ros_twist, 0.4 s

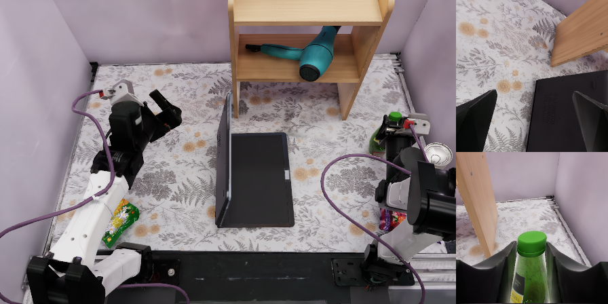R 385 -394 154, 97 -18 14, -18 -98 0, 33. L 353 236 233, 91 -9 -41, 14 -85 51, 90. Camera -171 24 959, 49 5 -87, 1 -100 -5

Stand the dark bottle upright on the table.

right_twist: {linear: {x: 0.000, y: 0.000, z: 0.003}, angular: {x: 0.00, y: 0.00, z: 0.00}}
right_gripper: {position: 0.000}
left_twist: {linear: {x: 0.000, y: 0.000, z: 0.000}, angular: {x: 0.00, y: 0.00, z: 0.00}}
left_gripper: {position: 0.090}
